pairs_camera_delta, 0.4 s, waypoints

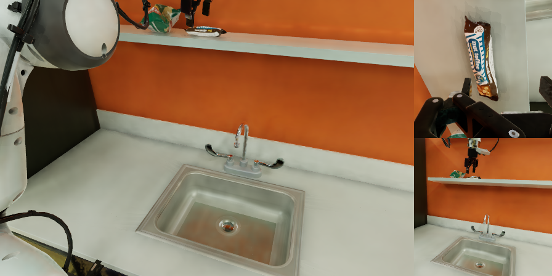R -26 -337 767, -9 63 77, -50 64 -58, 82. Camera 786, 0 -85 -53

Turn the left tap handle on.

position x=-55 y=+75 z=-57 rotation rx=-5.4 ry=+26.4 rz=+17.2 grip=+6
